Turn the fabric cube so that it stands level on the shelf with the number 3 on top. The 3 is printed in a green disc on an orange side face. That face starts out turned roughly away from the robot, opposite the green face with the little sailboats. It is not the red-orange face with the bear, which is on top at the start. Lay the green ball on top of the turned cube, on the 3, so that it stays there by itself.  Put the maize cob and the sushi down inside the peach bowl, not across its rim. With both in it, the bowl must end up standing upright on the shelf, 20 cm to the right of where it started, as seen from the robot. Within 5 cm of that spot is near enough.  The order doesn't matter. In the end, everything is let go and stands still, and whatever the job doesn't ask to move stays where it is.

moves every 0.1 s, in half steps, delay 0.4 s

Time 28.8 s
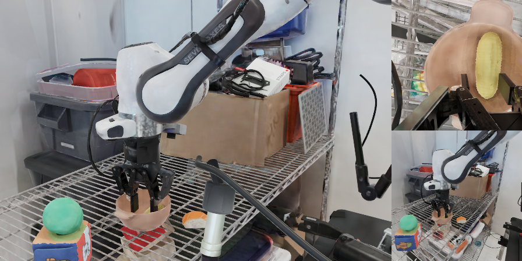C516 R472602442500600499593500463043e566475403

R584482487500576498500
R582482489502578498500
R580478489502578500513
R580476489502578500513
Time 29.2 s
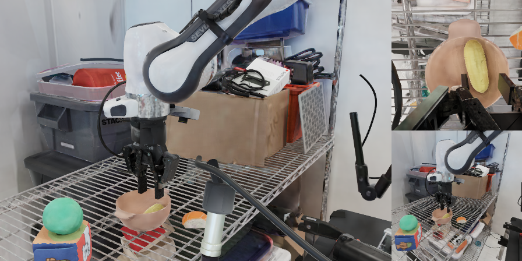C516 R477594444500600499580500440043e570467401

R580476489502574500511
R578478488502572500500e520436460
R570488487502564500500e514446463
R562498487502556500500
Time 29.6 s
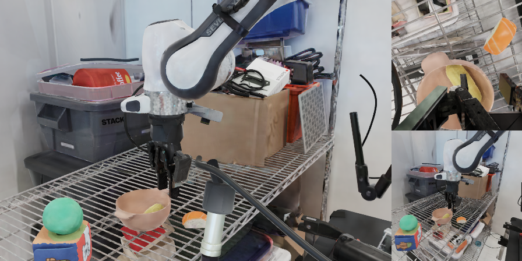C516 R486593444500600499553499415050e573461399

R544510487502542498500
R532520485502530498500
R520514486502518500500
R511508487502512500500
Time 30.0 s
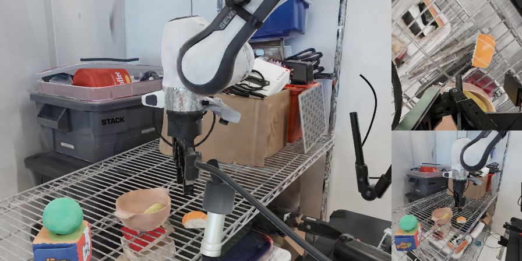C516 R495591444500600498523498403056e576455396

R509502489502510500500
R507500491502508500500
R507500491502508502500
R507500491502508502500
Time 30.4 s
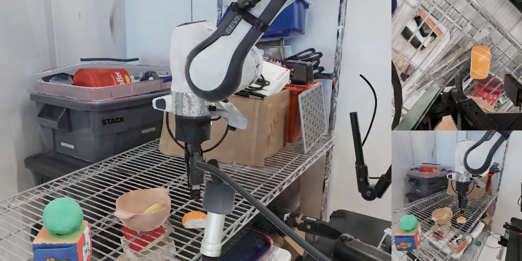C516 R499594444501600499511499401056e576454395

R509498491
R509496493
R507492495
R502492496
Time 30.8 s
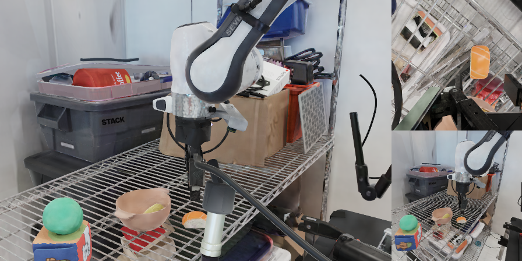C516 R499594444500600499509499400056e575454395

R500496498
hold
hold
R500504502
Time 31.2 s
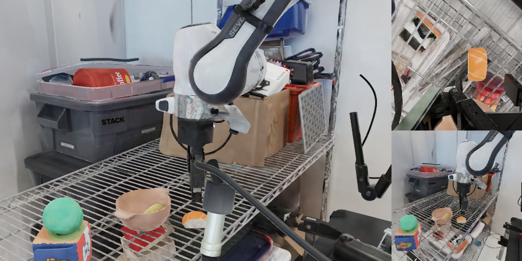C516 R500594443500600499507499400056e576453395

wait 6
R496522502
R496540504500498500500
R496562504
R493578507500496500500
R491578511
R488572515
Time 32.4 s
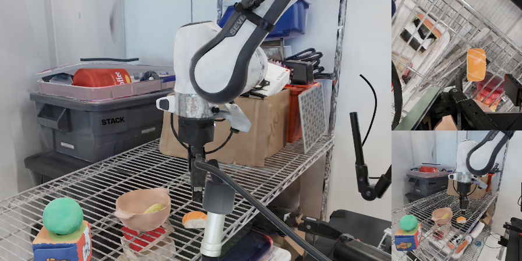C516 R500594442500600500507500400056e575453394

R488556517
R488542519504496498500
R488526517504496498460
R490516517504496498460
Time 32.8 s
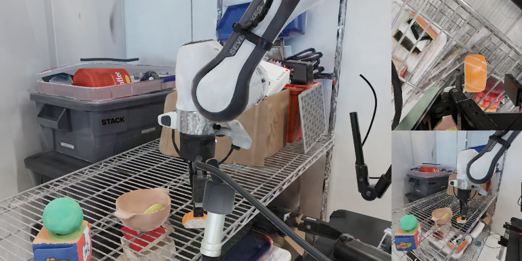C516 R501603441499600498507498400056e573457397

R492508515504496498460
R495506513504496498460
R495506513504496498467
R497506512504496498471
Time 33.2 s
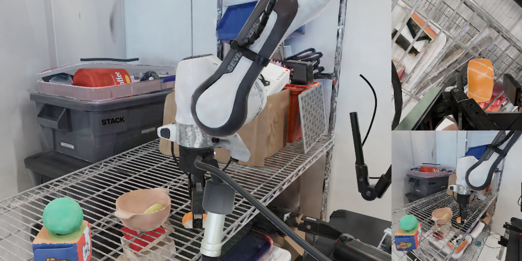C516 R500609441499600498507498400049e571462399

R497480510502498498472
R497454506500500498472
R496412504500498498490
R496372498498496498490
